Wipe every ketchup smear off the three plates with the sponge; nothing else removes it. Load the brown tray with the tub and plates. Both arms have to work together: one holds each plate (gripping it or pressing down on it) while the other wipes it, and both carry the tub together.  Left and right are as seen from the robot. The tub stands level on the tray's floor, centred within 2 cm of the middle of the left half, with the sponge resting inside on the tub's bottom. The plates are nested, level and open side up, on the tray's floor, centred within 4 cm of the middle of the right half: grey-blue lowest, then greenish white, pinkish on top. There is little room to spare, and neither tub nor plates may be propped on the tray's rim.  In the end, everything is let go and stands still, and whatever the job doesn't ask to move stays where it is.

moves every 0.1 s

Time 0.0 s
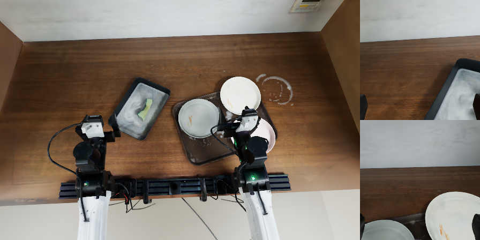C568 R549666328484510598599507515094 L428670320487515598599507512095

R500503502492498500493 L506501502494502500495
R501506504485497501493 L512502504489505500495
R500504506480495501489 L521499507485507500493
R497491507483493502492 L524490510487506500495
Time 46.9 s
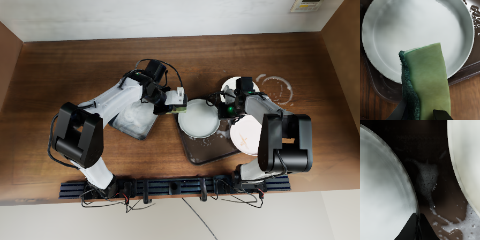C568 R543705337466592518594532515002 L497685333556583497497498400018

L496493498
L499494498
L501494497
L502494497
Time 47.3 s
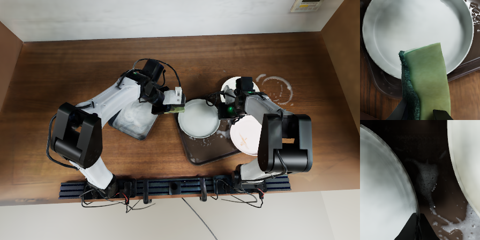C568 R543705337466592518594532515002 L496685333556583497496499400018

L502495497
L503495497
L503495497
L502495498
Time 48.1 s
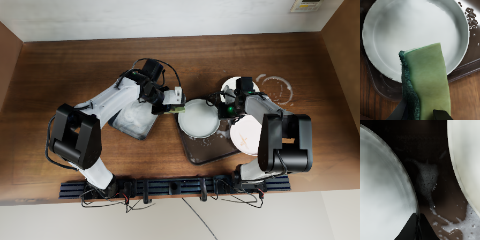C568 R543705337466592518594532515002 L496684332558582496496498400018

L492500501500499501500
L485500502
L481500502501498501500
L484499503
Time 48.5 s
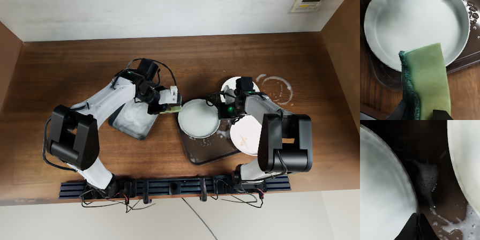C568 R543705337466592518594532515002 L492683333557582497498498400018

L488499501
L490500502
L491501501
L491501501
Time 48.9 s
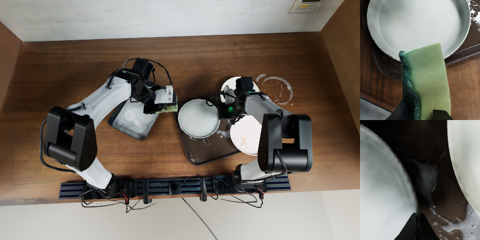C568 R543705337466592518594532515002 L488683333557582498498498400018

L491500501500500500500
L492500501
L495500501
hold
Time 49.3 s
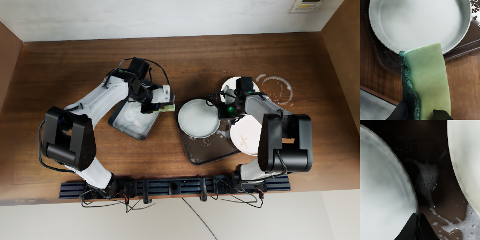C568 R543705337466592518594532515002 L486683333557582498499499400018

hold
hold
R500500500500500500527
R500500500500500500527
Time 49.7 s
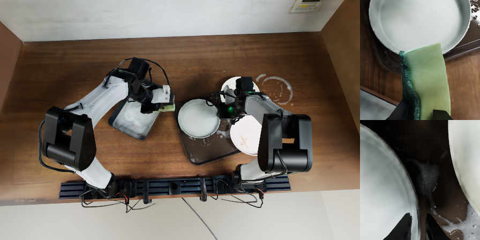C568 R543705337465592518593532515021 L486683334557582498498499400018

R500500500500500500515
hold
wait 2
R501493500
R501486500
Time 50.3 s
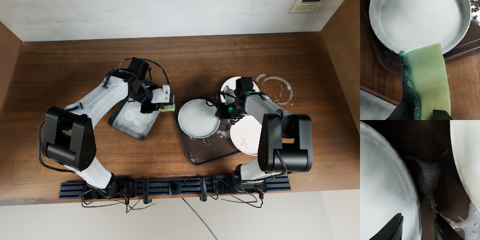C568 R543705336465592516593533515028 L486683334557582498498499400018

R504475503
R506464509504500499500
R516460519509495500500
R527460526512490502500
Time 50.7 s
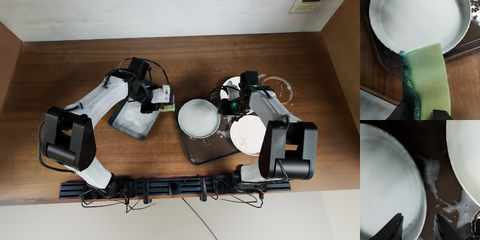C568 R546695337465592517593533515028 L486683334557582498498499400018

R532468531512487502500
R530476531512484502500
R527485529509483502500
R518493519506486502500
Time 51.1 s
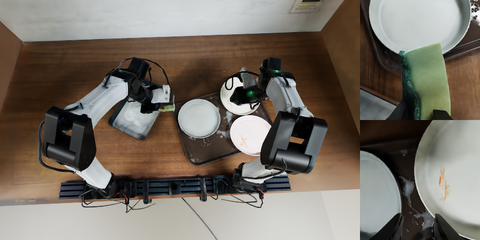C568 R557686347461589523590532528028 L486683334557582498498499400018

R519494522507487502500
R522493524507487502500
R528492529508487502500
R520495522507489501500
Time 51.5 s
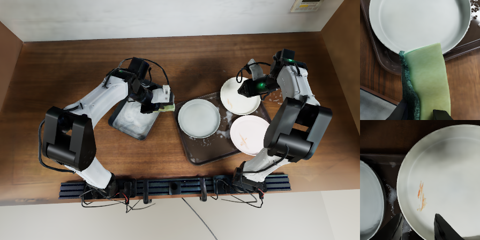C568 R565683355457587525587531539028 L486683334557582498498499400018

R520496522507489502500
R522496524506488503500
R529497530508487503500
R522500522507490502500
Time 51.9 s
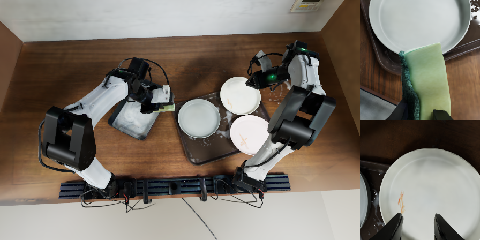C568 R573681364453585526582530549028 L486683334557582498498499400018

R520500521507489502500
R520499522506489502500
R523501526507490502500
R521504521506491502500
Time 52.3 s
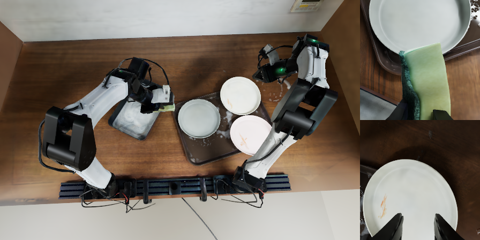C568 R579679371450582527577528557028 L486683334557582498498499400018

R514505514504492502500
R511506512504492502500
R509508511504493502500
R509510510504494503500
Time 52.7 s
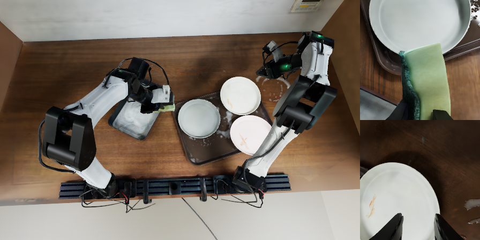C568 R583679375448581527573525564028 L486683334557582498498499400018

R508511508503494503500
R508510507502495503500
R507509507503495502500
R507509507503495502500
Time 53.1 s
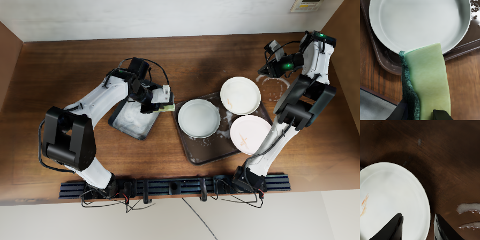C568 R585680377446580527570524568028 L486683334557582498498499400018

R506509506502496503500
R505510504501497503500
R503510501500498503500
R502508500
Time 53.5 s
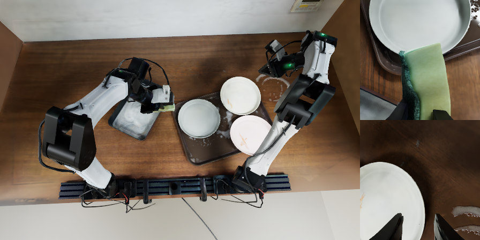C568 R586680378445579527568523570028 L486683334557582498498499400018

R501508500
R502508501
R502508500
R502508500
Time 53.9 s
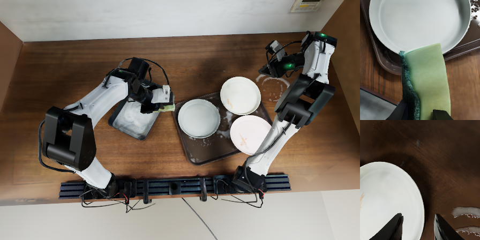C568 R586681379444578527567524570028 L486683334557582498498499400018

R501505500
hold
hold
hold
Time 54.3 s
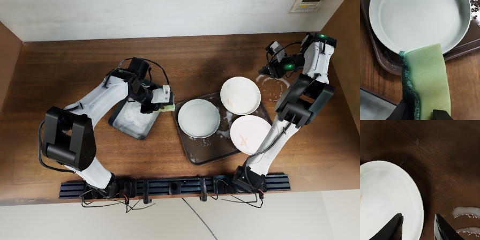C568 R586682379443578527567525570028 L486683334557582498498499400018

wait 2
R500510497
R501521495499500500500
R498530492497500502500
R497532491497500502500
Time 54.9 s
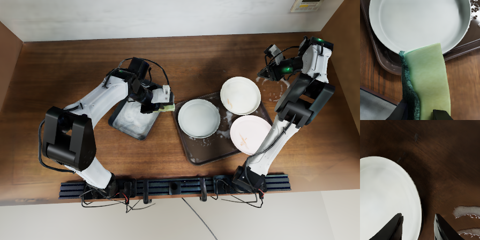C568 R587687378443578527566525570028 L486683334557582498498499400018

R495530492497500502500
R493528492497500502500
R493525493
R493519494
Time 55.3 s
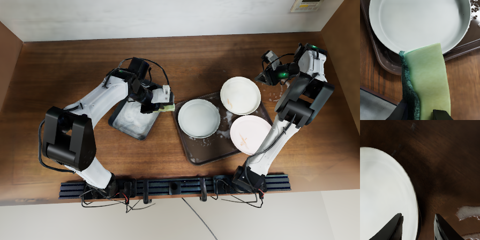C568 R586694377442577526566525570028 L486683334557582498498499400018

R493516494
R493516495
R492517494
R492517494497500501500
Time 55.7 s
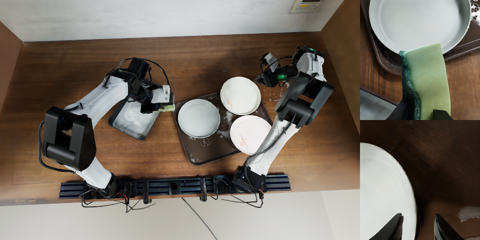C568 R586697377442577527566525571028 L486683334557582498498499400018

R492515494497500501500
R492515494497500501500
R492515494497501501500
R493513494497501501500
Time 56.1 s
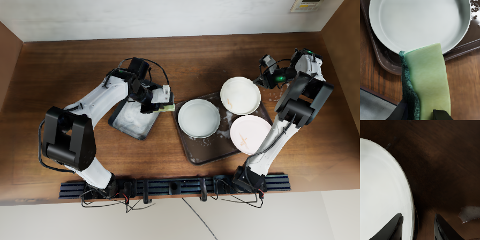C568 R586699377443577527566525570028 L486683334557582498498499400018

R493510494497500502500
R493507495497500501500
R493507496
R494507496497500501500
R493507496497500501500
R494506496
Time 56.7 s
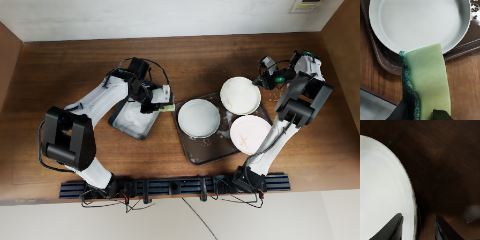C568 R585701376442577526566526570028 L486683334557582498498499400018

R495505497498500501472
R497503499499500500472
R499502500500500500492
hold
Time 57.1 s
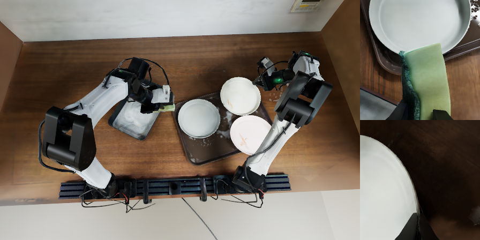C568 R584701376442577525567528569002 L486683334557582498498499400018

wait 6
R500494502
R499488503
R499474506
R500460509
R494458504502503498499
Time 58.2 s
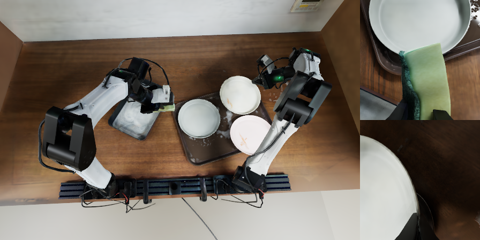C568 R582698375440577522565531569002 L486683334557582498498499400018

R486463495502507497499
R474468483501509497499
R470466479501509497499
R473468480501509498499
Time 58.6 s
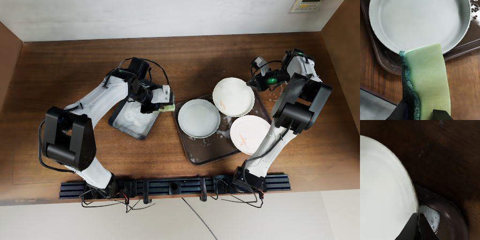C568 R573694369443578525569530566002 L486683334557582498498499400018

R474475479500510498499
R473480477499510498499
R475481478499510499499
R474481480500510499499
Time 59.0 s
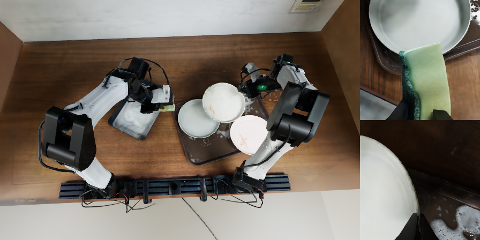C568 R563693361446580527574530561002 L486683334557582498498499400018

R474483479500511499499
R475484479499510499499
R474486479499510499499
R474488480500511498499
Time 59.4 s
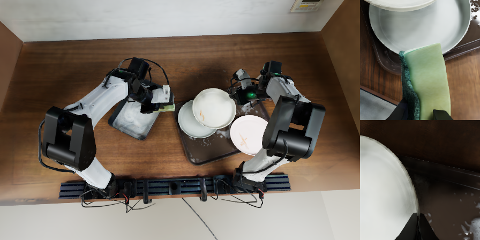C568 R553693352448581528577530556002 L486683334557582498498499400018

R476489481500511499499
R478490482499512499499
R480492484499513499499
R487492489499511499499
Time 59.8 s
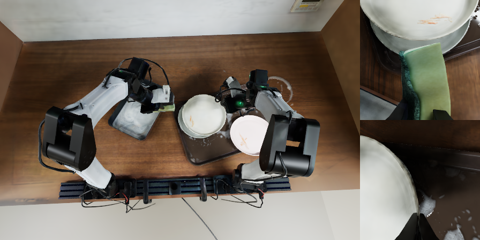C568 R544695345451582530581530550002 L486683334557582498498499400018

R491494493499512499499
R494496496500513498499
R496501498501510499499
R501502501501508499499
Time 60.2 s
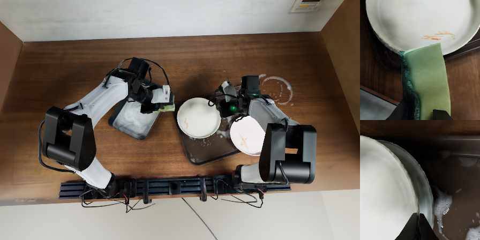C568 R540698342455583532585530543002 L486683334557582498498499400018

R505500504502506499499
R504500505502504499499
R503501505502503500499
R502503504
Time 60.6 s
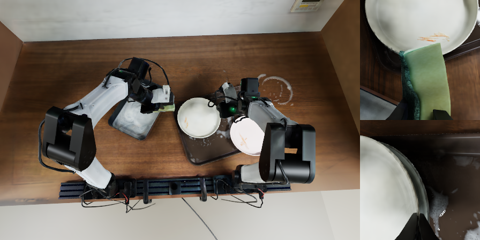C568 R541700342456583534586529541002 L486683334557582498498499400018

R502504502
R502504502
R502504503
R502502503
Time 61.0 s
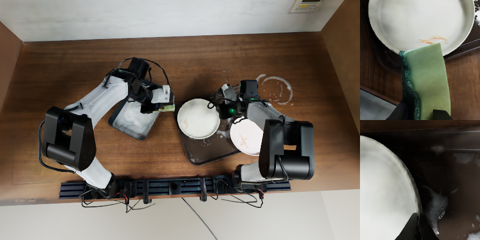C568 R541702342456583534586530541002 L486683334557582498498499400018

R502499502
R502498502
R502498502
R502498502
R502498502
R502498502
R502498502
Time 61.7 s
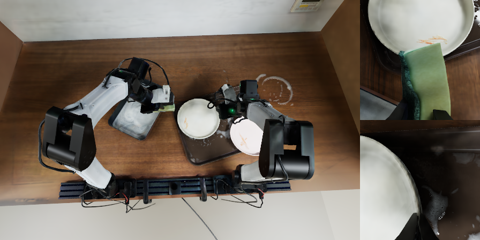C568 R541702342456583535587530540002 L486683334557582498498499400018

R502498502
R502498502
R502498502
R502498502
R502498502
R501498502 L511501499500496499500
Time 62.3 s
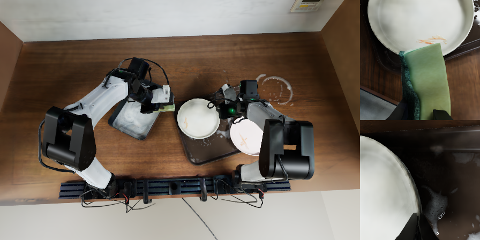C568 R541702342456583535587530540002 L486683334557582498499499400018

R501498502 L523502498500492499500
R501498502 L534505496500490499500
R501498502 L542504493499489499500
R501498502 L535503494499489500500
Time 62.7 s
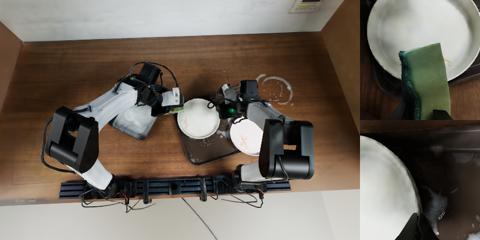C568 R541702342456583535587530540002 L497686333559580503505500400018

R501498502 L533505495499487500500
R500498501 L535509497499487500500
R500498501 L531510496499488501500
R500498502 L530518496498487501500
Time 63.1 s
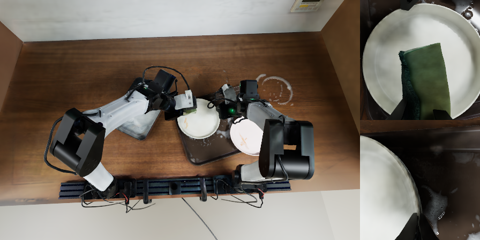C568 R541702342456583535587530540002 L509687332562578510513502401018

R501498502 L529528498497486502500
R501498501 L521529497496487503500
R500498501 L512531497496490504500
R500498501 L507529500498493503500
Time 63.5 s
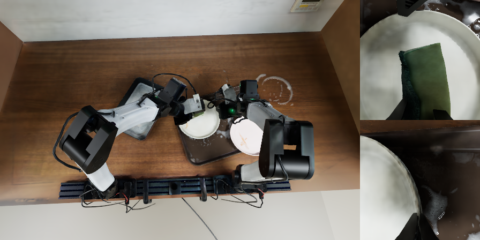C568 R541702342456583535587530540002 L516694331561578514522500402018

R500498501 L505529501499496503500
R501498502 L502530499499497504500
R500498501 L501523499500498503500
R500498501 L502517499
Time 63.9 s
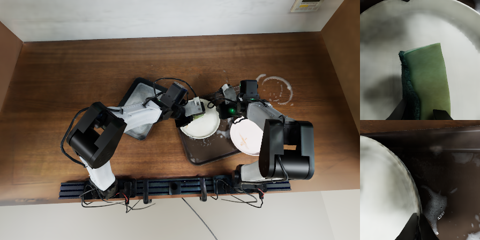C568 R541702342456583535587529539002 L516700331560579514524499403018

L499511510
L495508522
L499505527
L501503532
